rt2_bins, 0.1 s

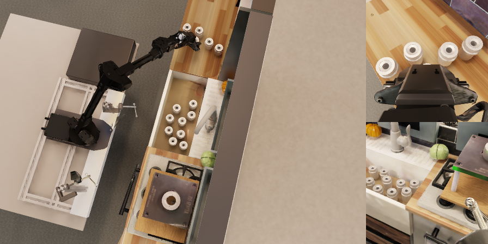R 300 455 47, 38 51 -77, 80 -60 0, 34. Camera 399 -114 1241, -5 20 -98, 97 24 0

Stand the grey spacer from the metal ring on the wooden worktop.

0 128 128 127 128 128 128 255
